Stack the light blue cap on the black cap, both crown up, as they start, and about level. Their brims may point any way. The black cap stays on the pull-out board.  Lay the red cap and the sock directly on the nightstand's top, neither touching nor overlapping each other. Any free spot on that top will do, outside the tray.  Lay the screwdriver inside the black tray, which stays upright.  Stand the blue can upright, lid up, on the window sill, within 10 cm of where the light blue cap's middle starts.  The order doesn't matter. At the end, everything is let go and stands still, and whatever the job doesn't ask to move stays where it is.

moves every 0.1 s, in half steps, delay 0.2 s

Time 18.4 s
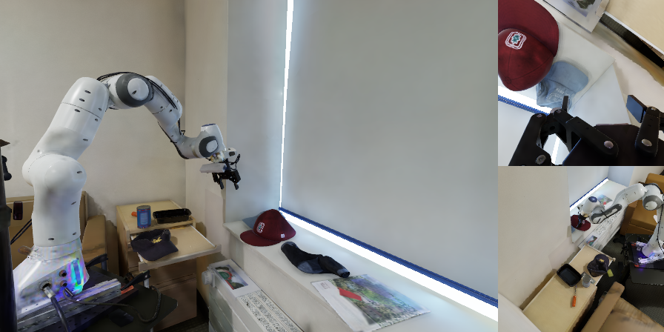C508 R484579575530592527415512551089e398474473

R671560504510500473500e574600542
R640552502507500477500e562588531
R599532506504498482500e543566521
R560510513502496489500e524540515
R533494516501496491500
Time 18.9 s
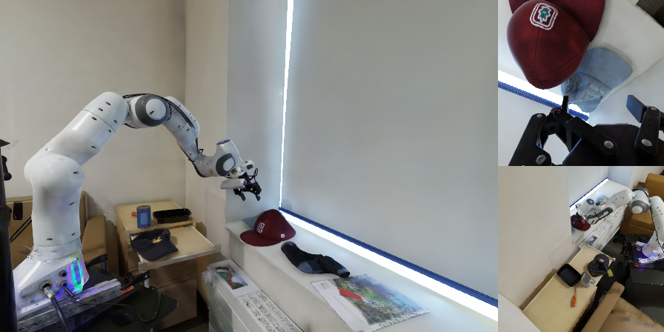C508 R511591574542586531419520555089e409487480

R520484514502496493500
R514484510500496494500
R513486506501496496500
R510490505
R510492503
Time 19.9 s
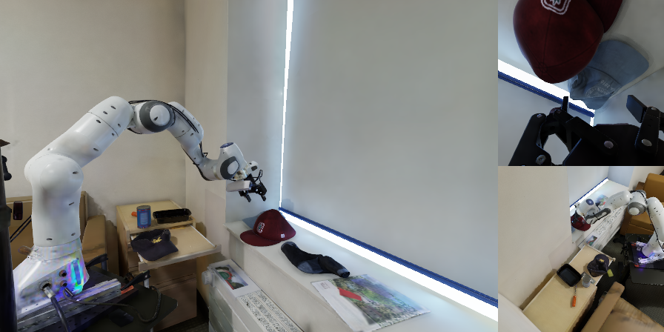C508 R515591575544584532418522553089e411491481

hold
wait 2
R519516517509502495500
R537532534518504490500
R537534534516504490500
R546550541518504490500
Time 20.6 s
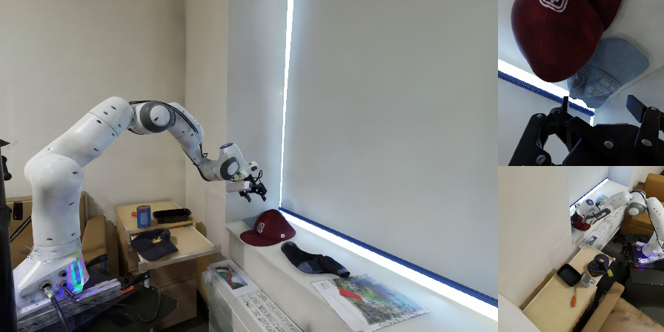C508 R516591577546582535419522554089e412494482

R553552549521504488500
R554544551523506488500
R558550552522506490500
R557550548518506492500
R554544547515506495500
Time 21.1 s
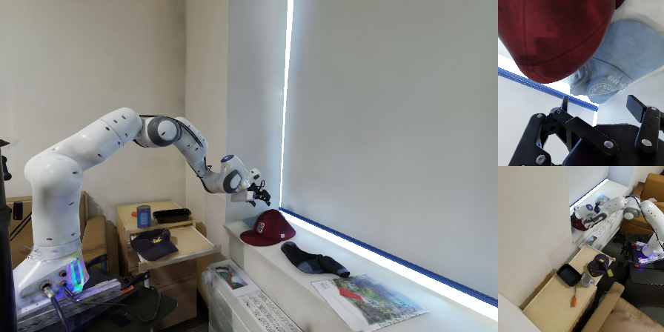C508 R523600584552574543421523556089e416507486

R547534539514506497500
R542528534512506498500
R537522527509506501500
R533520522507506502500
R529518517506506504500
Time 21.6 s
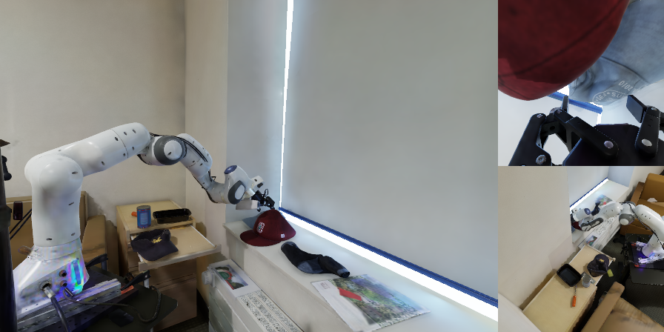C508 R529607590555569546422523558089e419522488

R525516512504506505500
R523516511504506505500
R520516510504506505500
R520516508505506507500
R518514504505506507500
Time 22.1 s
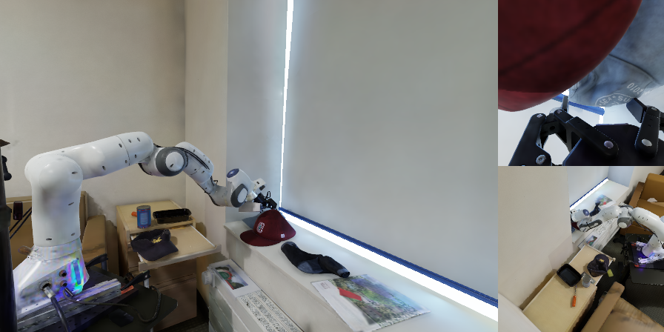C508 R532610593556569547422524558089e420532488

R515510501505506507500
R512506498505506507500
R509504497503506508500
R507502495503506508500
R507500495502504506500
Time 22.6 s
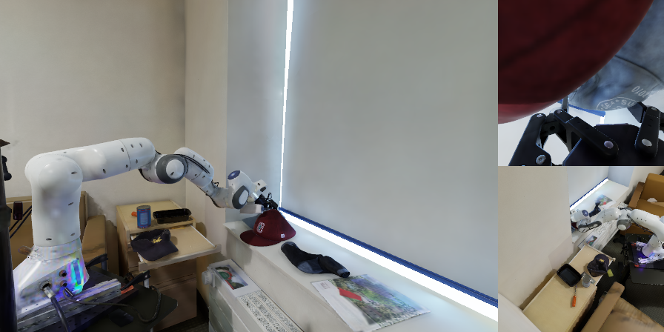C508 R534612595556568547422523559089e421537488

R505500496
R501502497
R497504499
R496504501
hold
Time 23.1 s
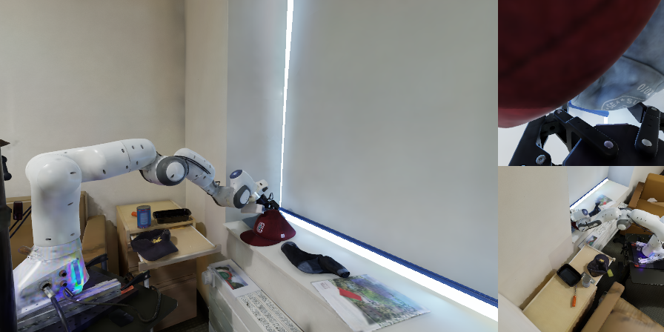C508 R535611594555569547423520561089e421538487

hold
hold
hold
hold
R500498500500500500460
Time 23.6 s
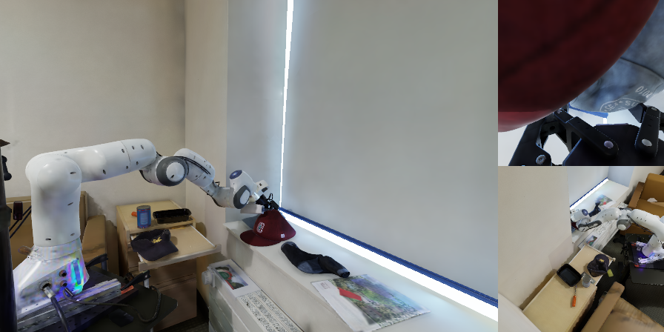C508 R535612594555569547423521560089e421539487

R500498500500500500460
R500498500500500500460
R500498500500500500460
R500498500500500500460
R500498500500500500460
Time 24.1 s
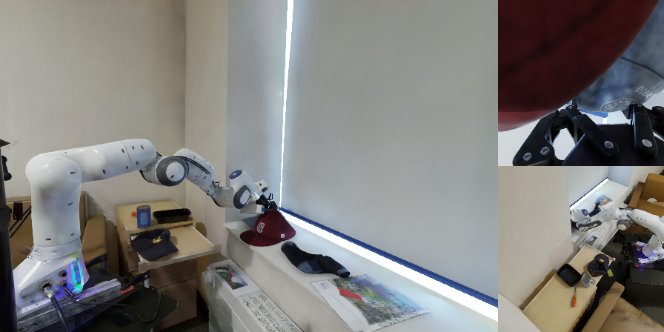C508 R535612594555569547423521560056e421539487

R500498500500500500460
R499498498500500500463
R499500498500500500473
R499500498500500500480
R499500498500500500483
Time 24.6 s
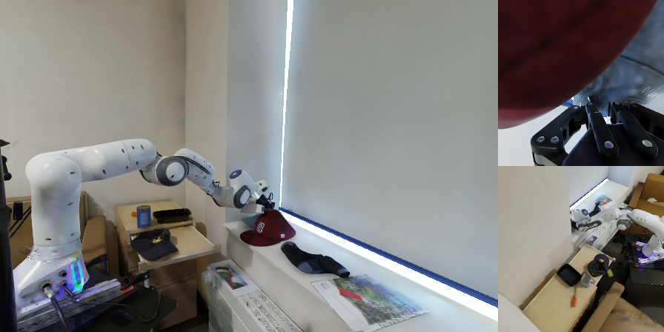C508 R535611594555569547423521560017e421538487

R499500498498500501484
R483470482498500501484
R468440469498500501484
R460398459
R458368451496500501485
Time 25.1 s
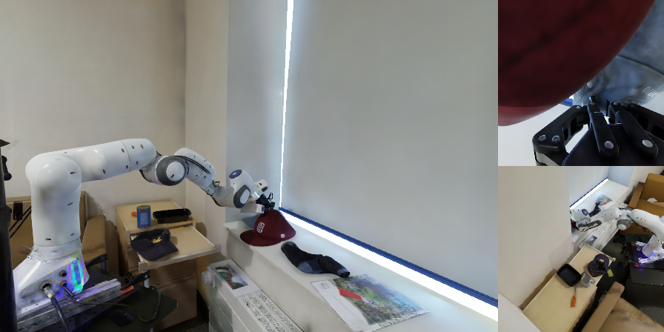C508 R534609594556568548423521560014e421533487

R459354449495502504487
R460350446495502504487
R465398453495502504487
R469446460495500504490
R474488469495500504490
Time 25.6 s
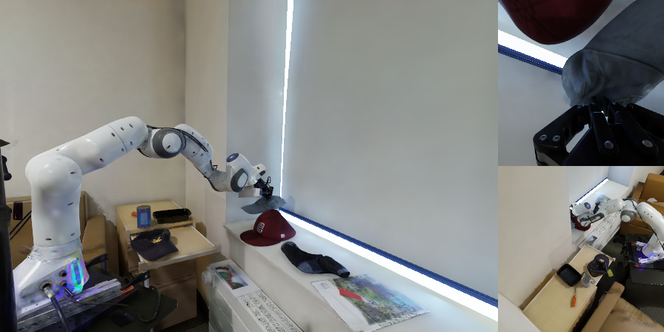C508 R531584590556567548423521561013e419512486

R479508477495500504490
R487508486
R490498491
R494490496
R497486497
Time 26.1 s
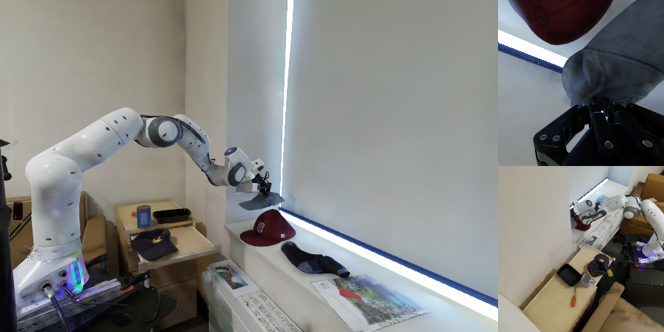C508 R528585587555570546423520560013e417503484

R499490498
R501496497
hold
R504504501
R504502501
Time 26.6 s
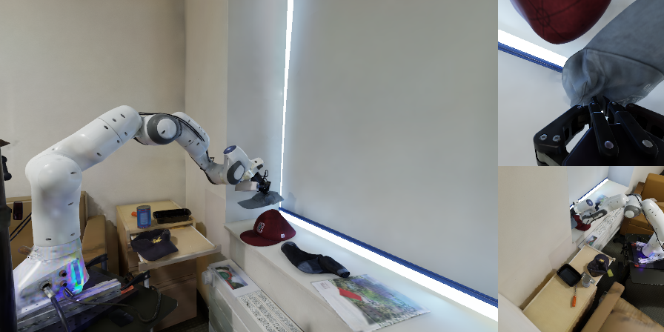C508 R528583586554570546423520560013e416502483

R505500502
R503500503
R503500503
R503502503
R503502503
R503502503
R499500503e500502500
R489496498498498501490e493488498
R472488493497496503490e483468495
R449478482492496507490e471442489
R423468467489494510490e454412478
R398458451486492513490e439384466
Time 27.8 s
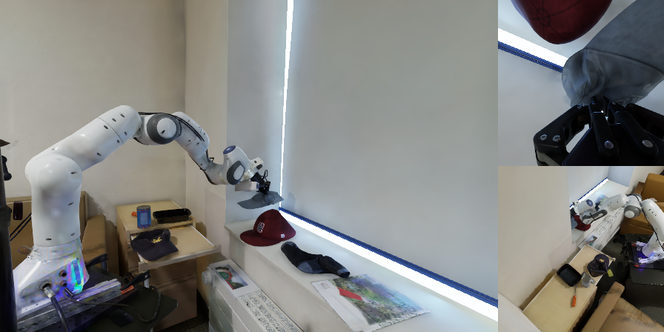C508 R526582587554570546422521559013e414499483

R370454431483492519490e424364452
R346456410481490524490e410352436
R322460390479488526490e396346420
R301466372478486527490e386346402
R285474357478484529490e378354388
